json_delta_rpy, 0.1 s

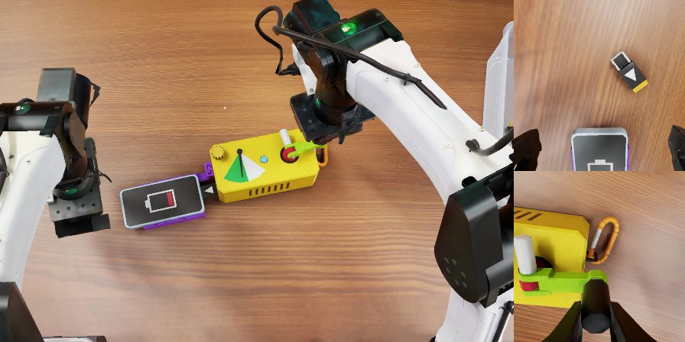R 336 -81 122, 1 0 -100, 33 -94 0, 17. L 241 270 100, -4 11 -99, 98 22 -2, 80. Camera 19 35 906, 31 -2 -95, -1 -100 1

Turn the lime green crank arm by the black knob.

{"right": {"position": {"x": -8.4, "y": 1.7, "z": 0.6}, "rotation": {"roll": 0.0, "pitch": 0.1, "yaw": 0.1}, "grip": 0.00}, "left": {"grip": 0.85}}
